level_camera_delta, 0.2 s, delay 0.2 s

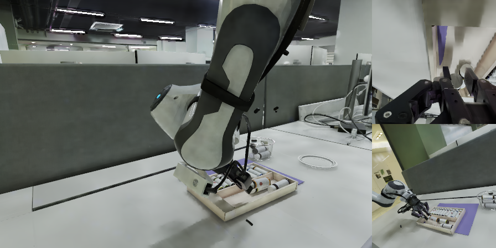R 152 301 538, 60 76 26, -45 5 89, 21. Camera 354, -1 22 97, 100 2 0

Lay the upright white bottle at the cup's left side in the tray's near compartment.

R498511501499500500480
